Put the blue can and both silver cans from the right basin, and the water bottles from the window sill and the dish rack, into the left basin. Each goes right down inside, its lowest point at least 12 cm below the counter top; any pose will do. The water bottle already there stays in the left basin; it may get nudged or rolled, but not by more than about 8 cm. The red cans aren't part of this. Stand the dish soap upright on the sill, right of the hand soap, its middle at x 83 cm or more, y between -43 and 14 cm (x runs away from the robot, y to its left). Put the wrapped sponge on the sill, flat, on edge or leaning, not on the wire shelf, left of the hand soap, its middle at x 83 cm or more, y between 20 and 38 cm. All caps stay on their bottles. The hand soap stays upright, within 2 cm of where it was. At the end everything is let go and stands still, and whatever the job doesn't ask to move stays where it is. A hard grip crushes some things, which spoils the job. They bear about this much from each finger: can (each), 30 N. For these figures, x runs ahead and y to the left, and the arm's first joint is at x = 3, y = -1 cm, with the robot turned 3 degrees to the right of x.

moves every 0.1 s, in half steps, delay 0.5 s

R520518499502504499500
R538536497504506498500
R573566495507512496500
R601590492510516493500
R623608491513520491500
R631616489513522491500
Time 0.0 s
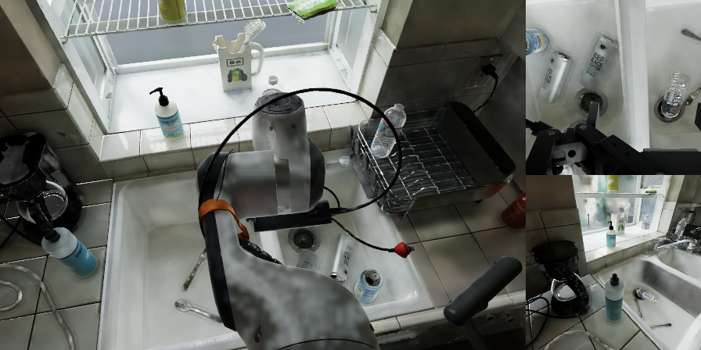C553 R508674342503600495401503490088e512596225

R626620498517524489492
R623622509517524489492
R612626527519526488493
R603630541519528488500
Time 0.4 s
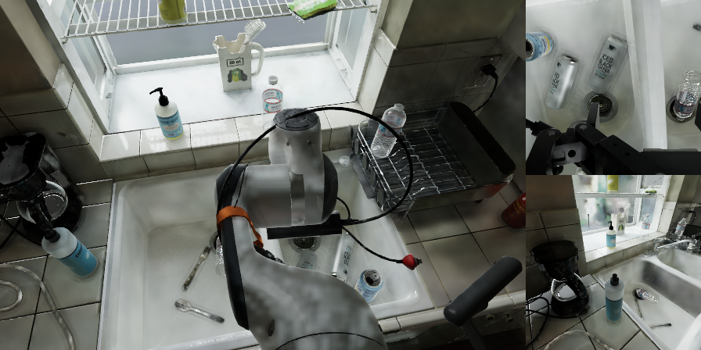C553 R517683342504600497400503496088e513596225

R592636555519530488500
R584640561517528489500
R574648564512524492500
R569654562508520494500
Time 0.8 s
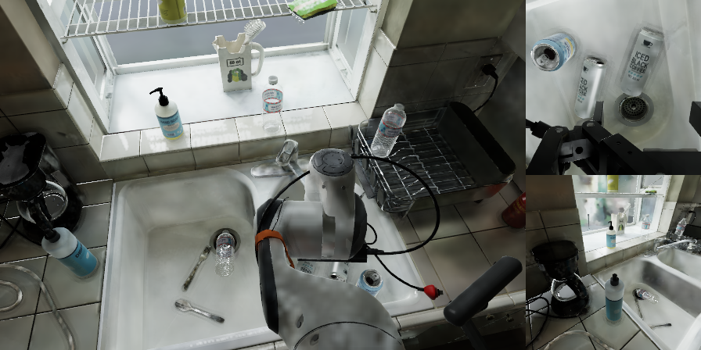C553 R535701342507600505401506508080e513596228

R560648557504516496500
R554640556500512496500
R545610549498508496500
R537584542498504496500
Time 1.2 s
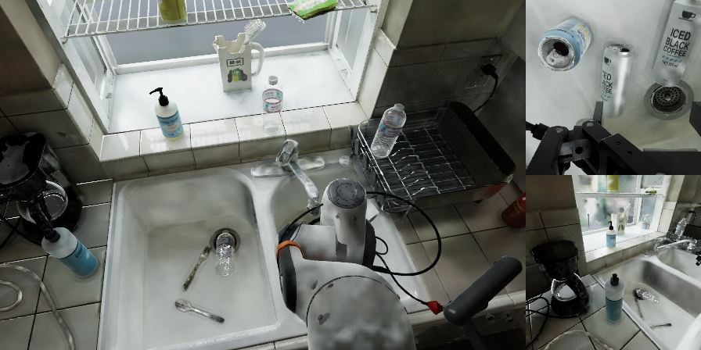C553 R548721349512598513403509522080e515596243

R528546533
R519516524
R512498516
R508488512
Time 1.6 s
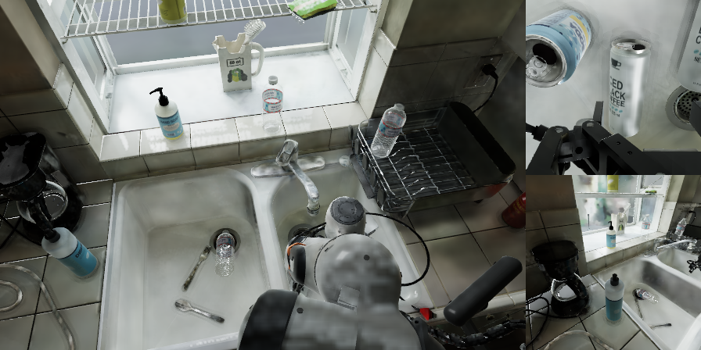C553 R555743354513598514405509529080e519601265

R506488508
R506490508
R505490506
R504492503
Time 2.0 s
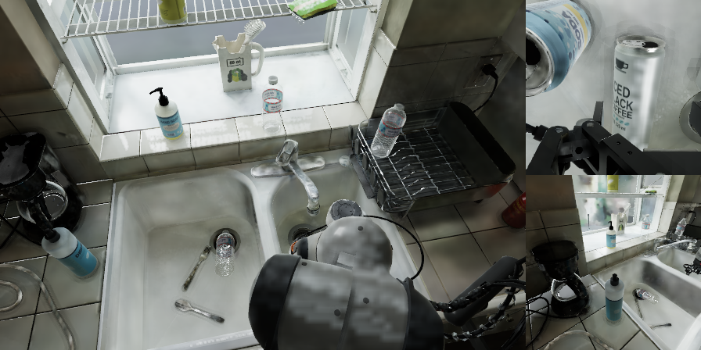C553 R558753358514598512405510529080e521606277

R501494502
R497496499
R497496499
R497498499
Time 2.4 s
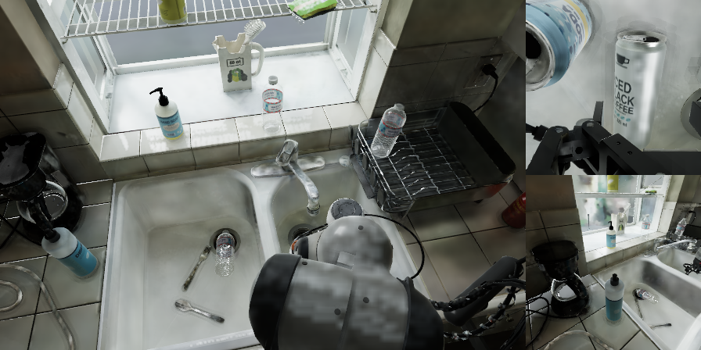C553 R558752359515598513405510530080e521606277

R498498496
R498500496
R498500496
R498500496
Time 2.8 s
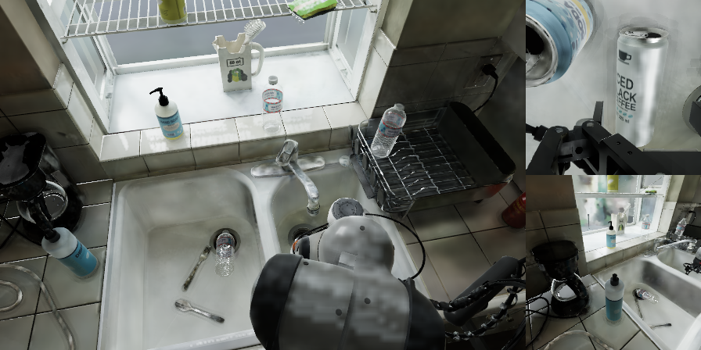C553 R559752359515598513405510530080e521606277

R498500496
R498500496
R498500496
R498500496
R498500496
R498500496
R498500496
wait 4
R504524504498502501500
R508548512497504504500
R513578518496504504500
R520604526496504504500
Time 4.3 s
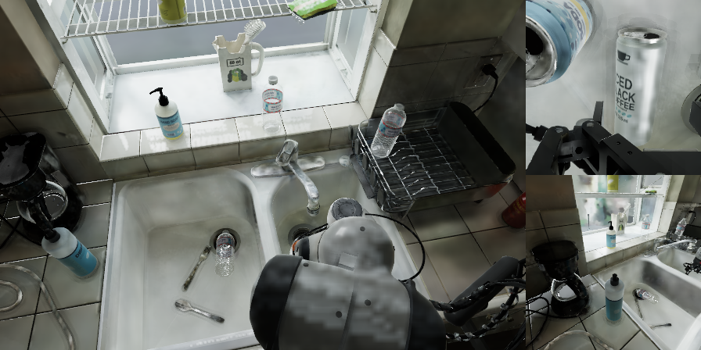C553 R559751359515598513405510530080e521606277

R523612538
R524612544
R520596544
R517578539
R512554534
R510534529
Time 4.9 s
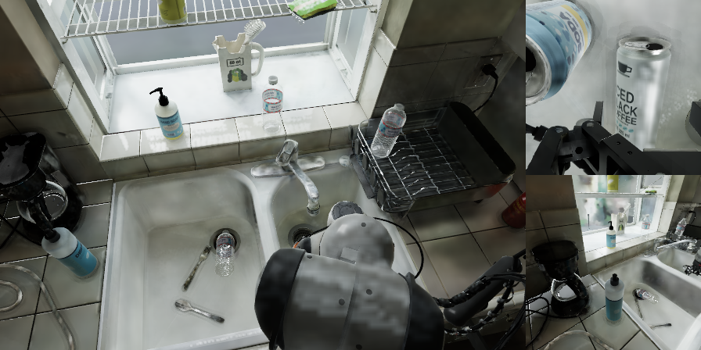C553 R559758358514598511405510531080e523609280

R508522525
R508516521
R507516519
R506518517
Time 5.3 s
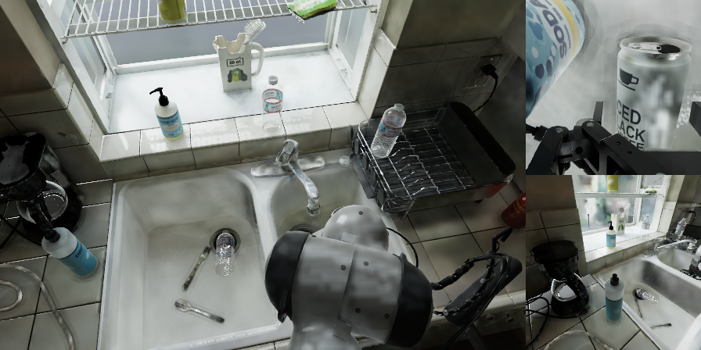C553 R561769360514599510405510531080e526616290

R506518517503502501477
R506516513503500501477
R505512506500498500477
R504506503500496500493
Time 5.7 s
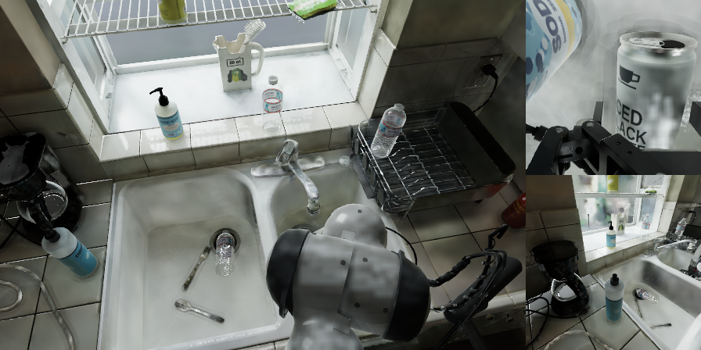C553 R561770361514599510405510531080e526618291

hold
R500502496
R499502494
R497502495
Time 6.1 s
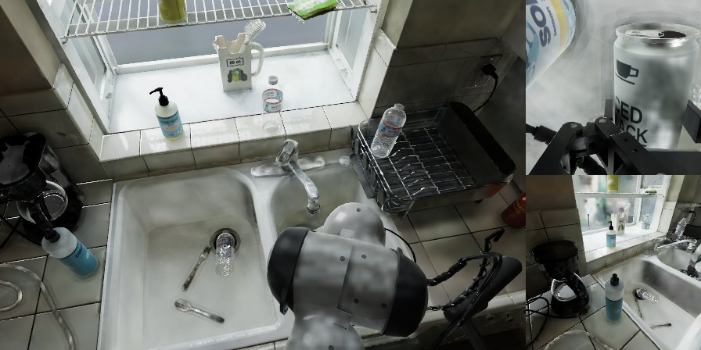C553 R562772363513598511406509533061e526619293

R497502495
R497502495
R497502495
R496476491
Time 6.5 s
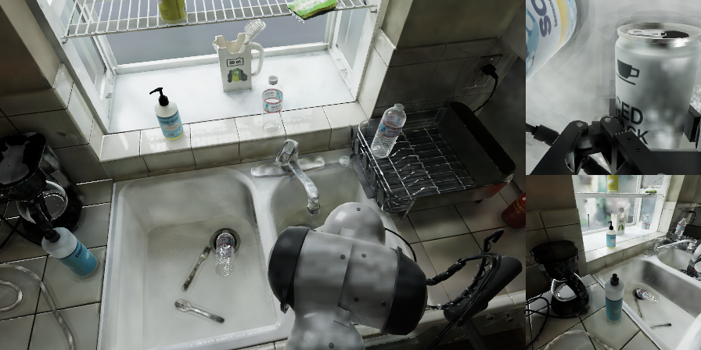C553 R562772364513598512406509532057e527620293

R494450487
R486402476
R477356467
R461322448
R446306431499502498500
R438326424
R439354423
R458402438
R478442455
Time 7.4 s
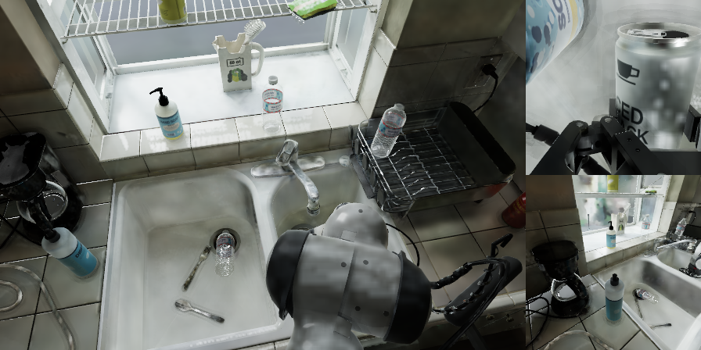C553 R562765364513599511406509532057e525615288

R492470470
R498484483
R501486488
R499484494
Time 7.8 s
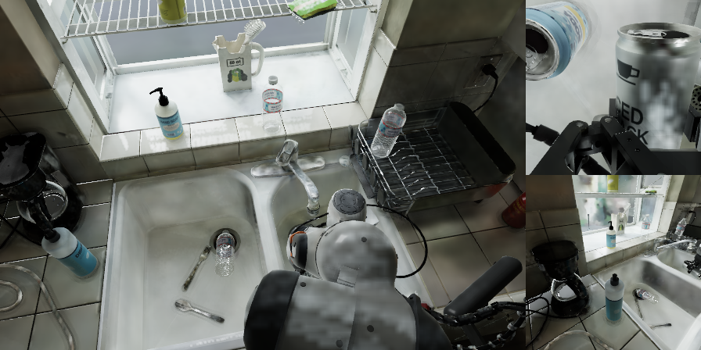C553 R555743357512599511405508531057e520603269

R497484495
R497486495
R497490495
R500496496
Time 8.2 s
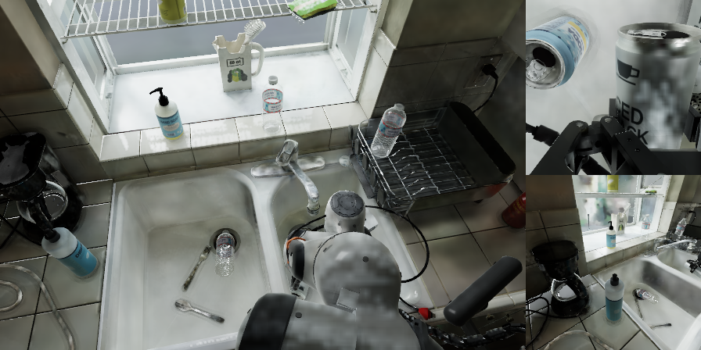C553 R553739353512599511405509531057e518600263

hold
hold
R502504504
R502502504
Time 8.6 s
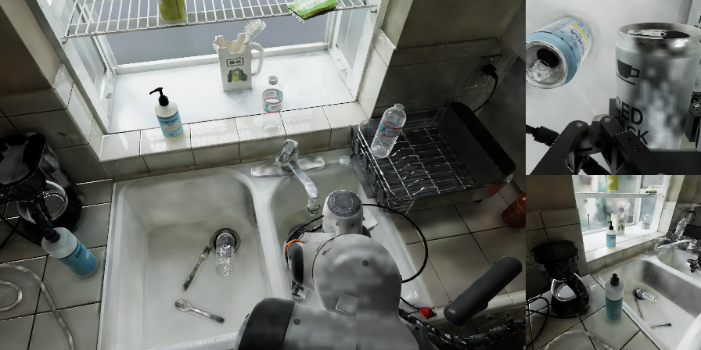C553 R553738353514598511406510532057e518599261

R502502504
R502502504
R502502504
R502502504
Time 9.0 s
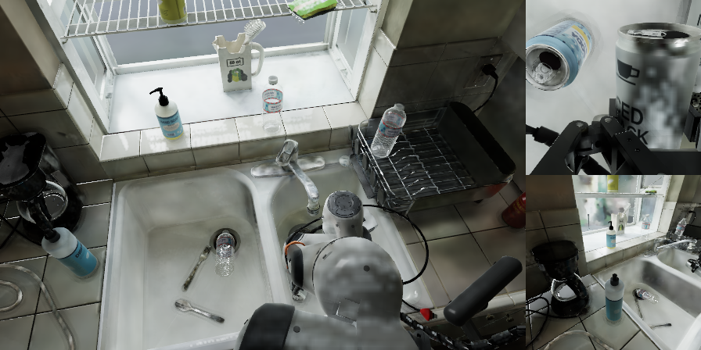C553 R553737352514598511406510532057e518599259

R502502504
R502502504
R502502504
R502502504
R502502504
R502502504
R502502504
R494484496497498499500
R485464487496496500500
R457426468
R432392449496496497500
R397372437500496496500
R370370426503498492500
R345392425505498491500
R333416429505498488500
R333444442506498486500
R336464454506496486500
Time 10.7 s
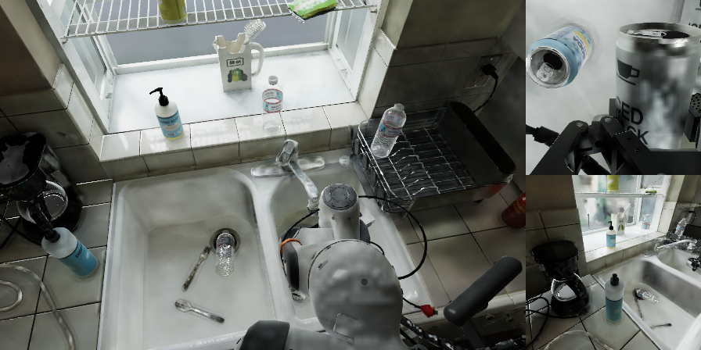C553 R549730350515599507406512530057e516598253

R338486466504496485500
R339500473503498483500
R344528477500498482500
R349550483500500482500
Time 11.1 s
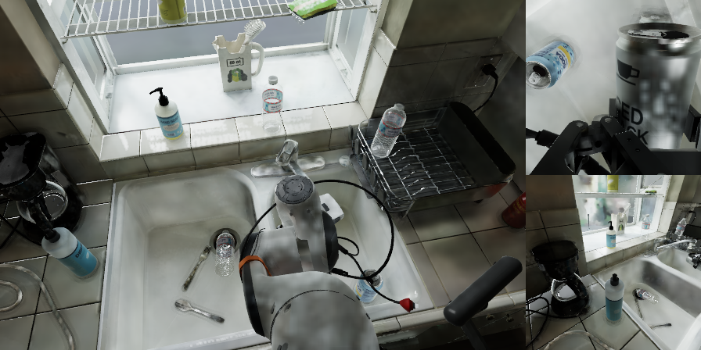C553 R527714343520598509406516530057e510596233

R376594488495502485500
R402632491491504487500
R442662491487506491500
R466676495484506495500
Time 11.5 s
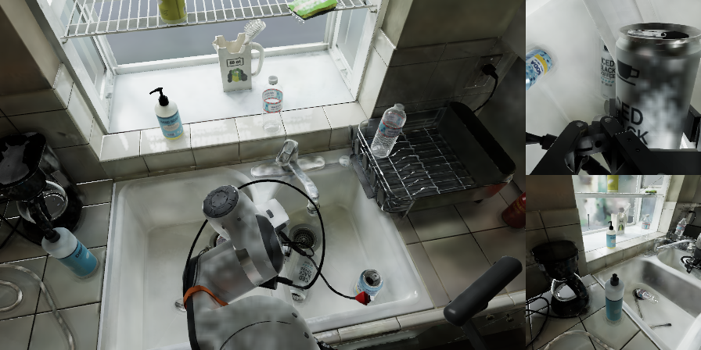C553 R501711339528595512407523528057e506596228

R485686496484508499500
R494688496485508501500
R496682497487508502500
R496676497489506501500
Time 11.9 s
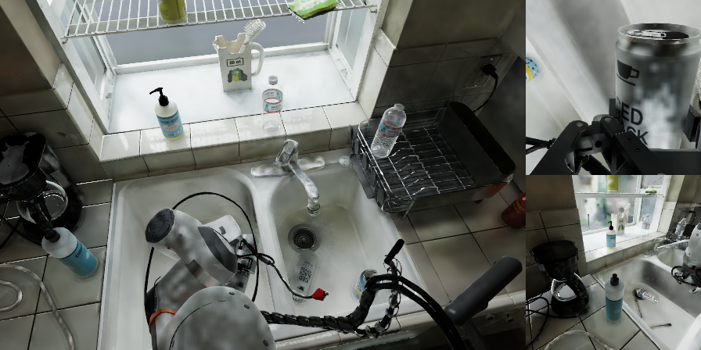C553 R484722335537592513410533529057e503596238

R495658498492506502500
R490642498495504503500
R487618500
R487600500
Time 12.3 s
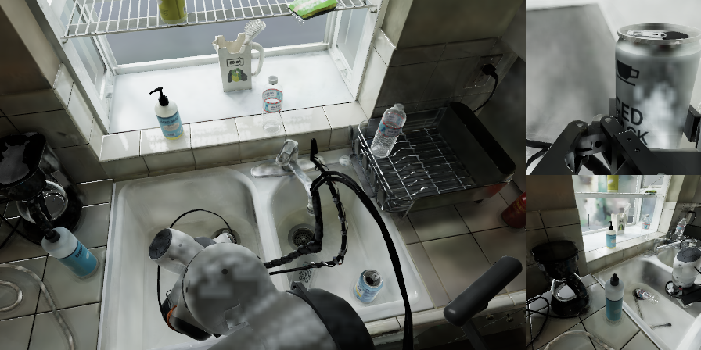C553 R482747333541591506412538529057e501601264

R487574500
R488556499
R488534499
R491518500
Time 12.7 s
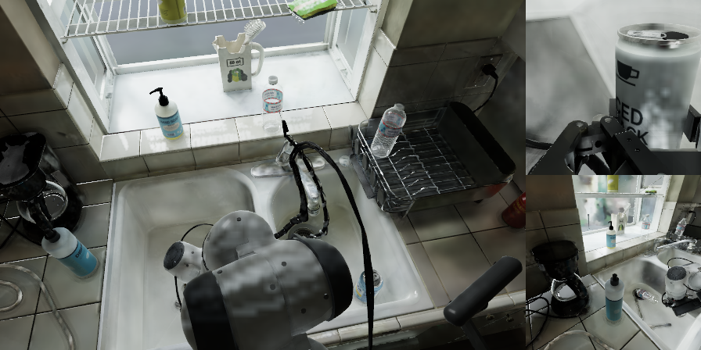C553 R484770333542591502413539530057e500612286

R493508499
R494502496
R493502495
R495502494
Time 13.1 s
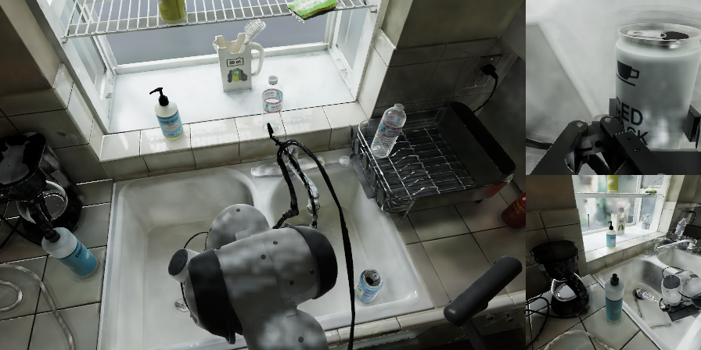C553 R483782333542591501413540530057e499620295

R496502493501500502523
R498502492500500500523
R501500493498500501522
R501500493498500501510
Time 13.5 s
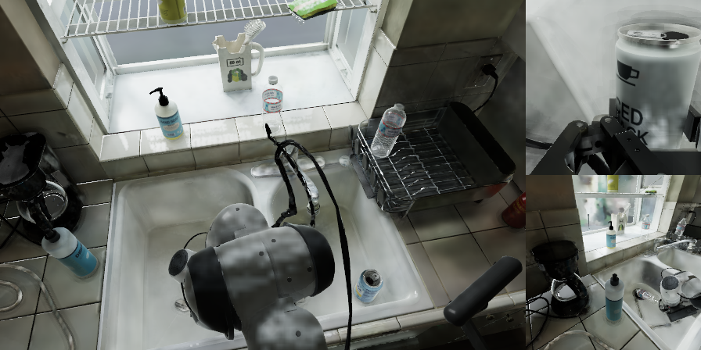C553 R482783333541591501413539530057e498621296

R504500494
R504500494
R503500496
hold
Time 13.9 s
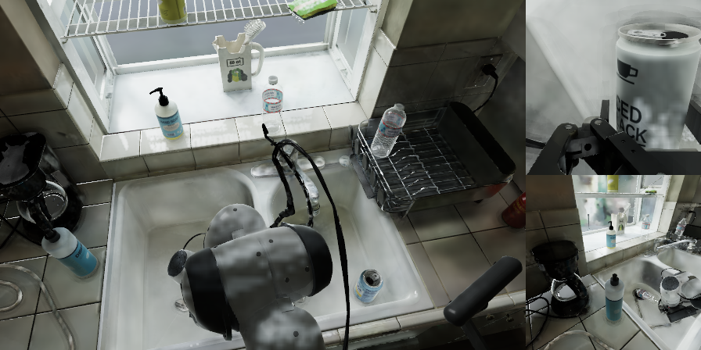C553 R482783333541591502413539530075e497621296

hold
hold
hold
hold
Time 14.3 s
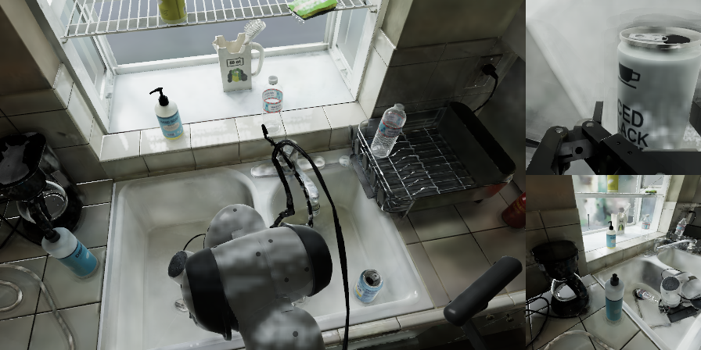C553 R482783333541591501413539530080e497621296

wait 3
R490472503
R479448504
R463404511497500504500
R453366517496500504500
R458340528490500512500
R466332535487498520500
R477340540484498526500
R486354543482500531500
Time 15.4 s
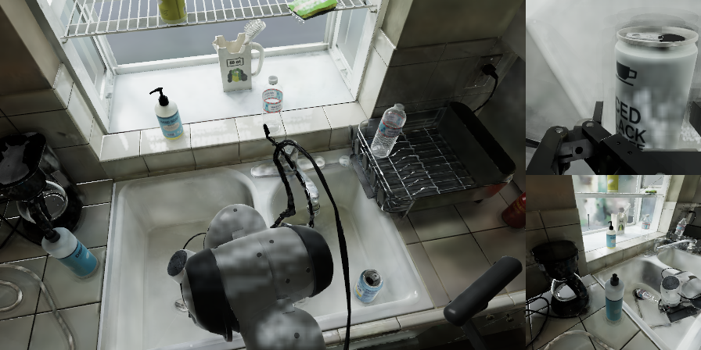C553 R480782333540592501412537530080e498620294

R492364542478500533500
R489368546478500536500
R506362539481500538500
R522354531482500540500
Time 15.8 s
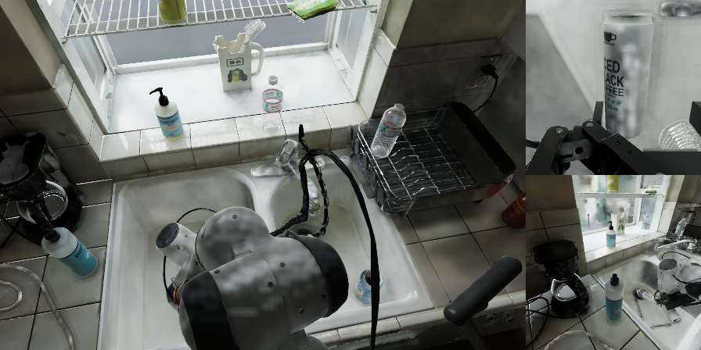C553 R472762339531595497409531529080e500610283

R560358508489500537500
R588362488495500531500
R609380468501502524500
R621398451505502520500
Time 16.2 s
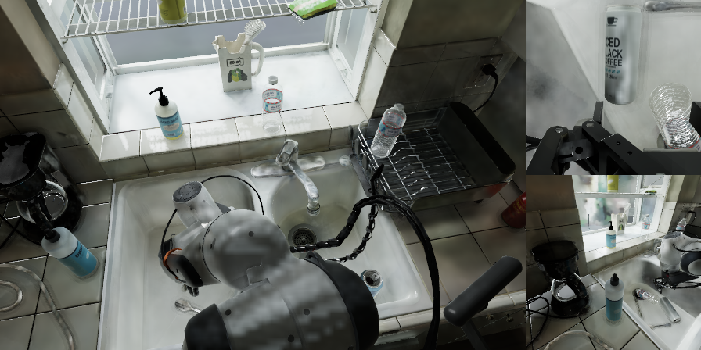C553 R472742346514598488405517528080e505603271

R633428445510502520500
R640450444511502522500
R644490458514502524500
R642520472515502526500
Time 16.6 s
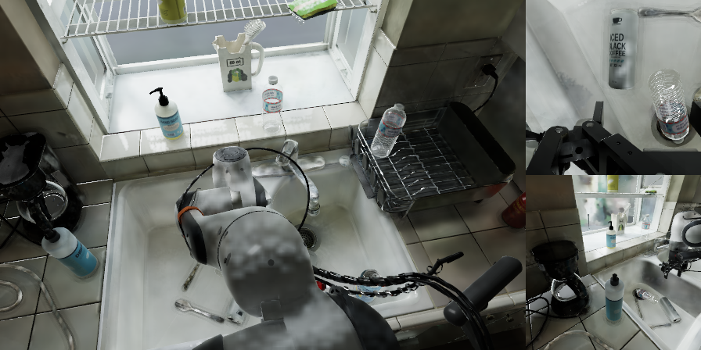C553 R483723350497598483404502529080e506599259

R627558495515502526500
R613586511517500525500
R584620525514500524500
R563646533513500522500
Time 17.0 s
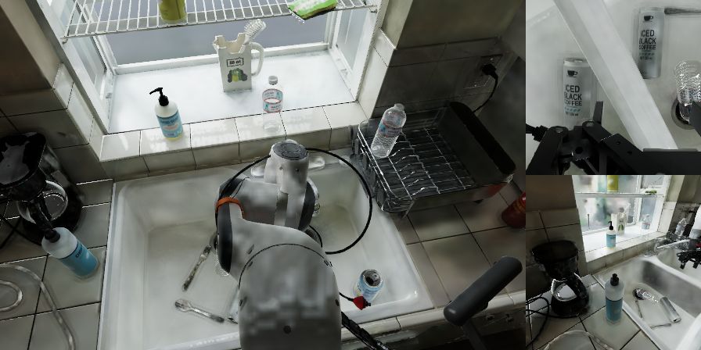C553 R506712345488599488405493530080e506596246

R529656537509498518500
R507658537506498513500
R486628534503498510500
R474598533502498508500
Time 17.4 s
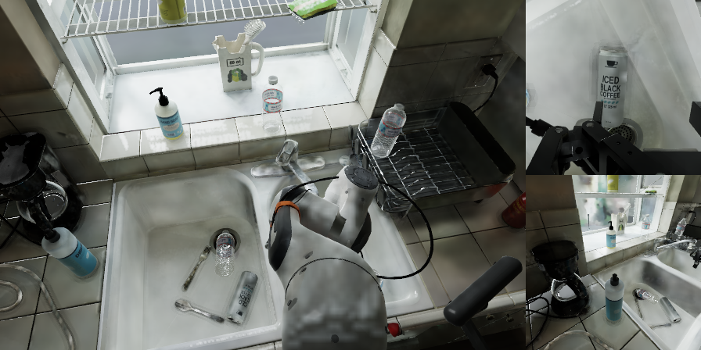C553 R529719342478598497407480531080e510596245

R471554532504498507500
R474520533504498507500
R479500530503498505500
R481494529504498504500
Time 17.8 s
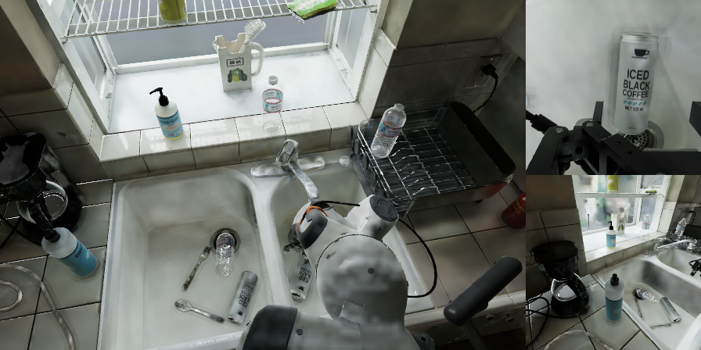C553 R537741343472596502409473530080e519599260

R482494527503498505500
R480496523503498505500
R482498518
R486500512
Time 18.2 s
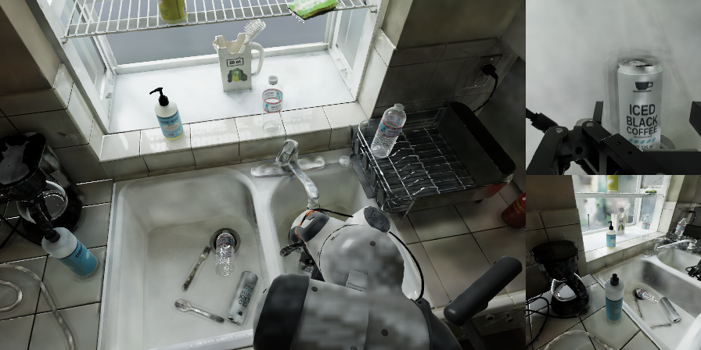C553 R536752344471596501409472530080e523603269

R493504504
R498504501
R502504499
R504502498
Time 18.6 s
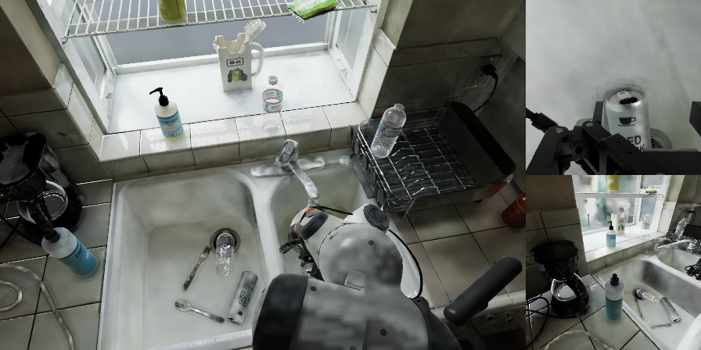C553 R535751346471596503409471529080e522603269

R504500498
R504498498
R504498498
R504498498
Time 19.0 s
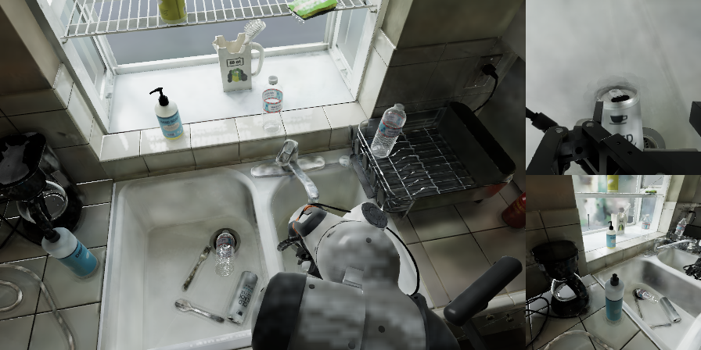C553 R533751348469595503409470529080e522603270

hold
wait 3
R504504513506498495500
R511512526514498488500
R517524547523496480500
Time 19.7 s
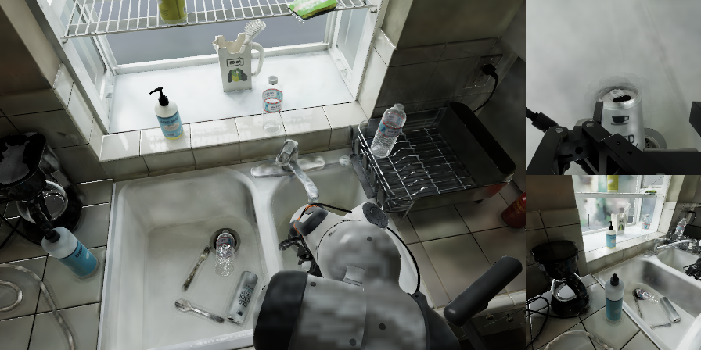C553 R534751348469595502409470529080e523604271

R519536562531494471500
R514552564531494469500
R509562563530494470500
R504574554523494475500
R501584547517496480500
R498582541510498488500
